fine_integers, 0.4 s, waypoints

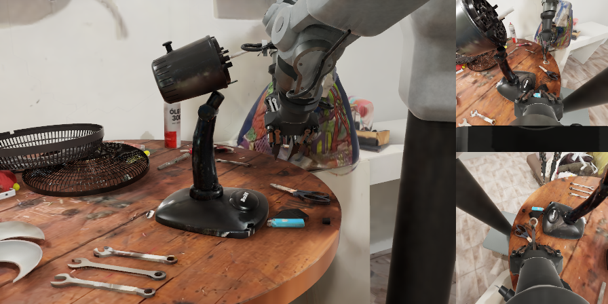R 314 -107 122, -11 38 -92, 95 31 1, 12. L 292 149 162, 19 -60 -78, -95 -30 0, 24. Camera 205 997 411, 21 -94 -28, -97 -22 1
31420,-10740,12165,-16449,-22626,-3592,1164,29174,14856,16183,21257,-15623,7580,2427

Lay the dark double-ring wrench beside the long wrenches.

27193,-4226,11031,-19029,-19622,-4975,0,26871,8173,16561,18970,-18389,6058,2619
